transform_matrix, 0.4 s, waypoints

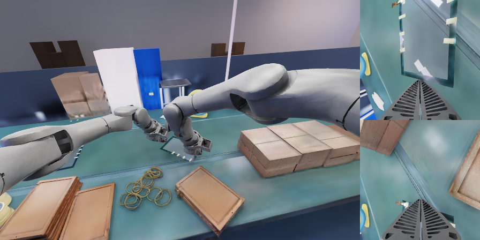R 489 -56 70, 46 -29 -84, -75 39 -54, 0. L 604 149 75, 51 -24 -83, -72 41 -56, 0. Base. Camera -115 26 632, 87 3 -50, 1 -100 -4
right matrix: -0.484 -0.747 0.455 0.489 -0.874 0.388 -0.294 -0.056 0.043 -0.540 -0.840 0.070; gripper: 0.000
left matrix: -0.475 -0.719 0.507 0.604 -0.879 0.413 -0.237 0.149 -0.039 -0.559 -0.829 0.075; gripper: 0.000
base: 0.000 0.000 0.000

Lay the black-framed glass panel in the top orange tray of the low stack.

right matrix: -0.474 -0.748 0.466 0.432 -0.880 0.383 -0.280 -0.069 0.030 -0.542 -0.840 0.075
left matrix: -0.477 -0.719 0.506 0.565 -0.878 0.415 -0.239 0.124 -0.038 -0.558 -0.829 0.083
base: 0.000 0.001 0.000
